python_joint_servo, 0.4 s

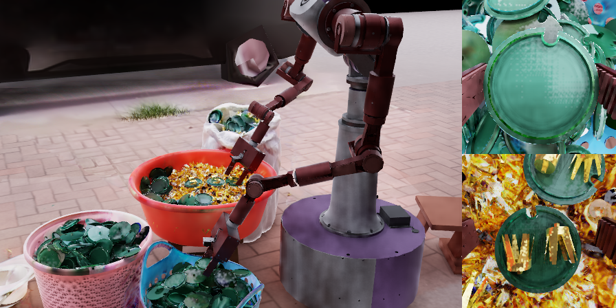R joints 145 -58 -139 -99 6 56 32, 309 -226 422, 52 10 -85, 36 -92 11, 91. L joints 41 95 -81 -71 12 45 -15, 460 366 371, 51 -1 -86, -1 -100 0, 76. Camera 541 1834 1284, -10 -93 -34, -99 11 0
right.servo_j([2.525, -1.016, -2.433, -1.726, 0.101, 0.974, 0.552])
right.gripper.move(0.091)
left.servo_j([0.724, 1.665, -1.408, -1.239, 0.216, 0.784, -0.258])
left.gripper.move(0.076)

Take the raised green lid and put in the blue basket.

right.servo_j([2.530, -1.022, -2.434, -1.713, 0.108, 0.976, 0.544])
right.gripper.move(0.092)
left.servo_j([0.716, 1.667, -1.409, -1.222, 0.218, 0.784, -0.260])
left.gripper.move(0.063)
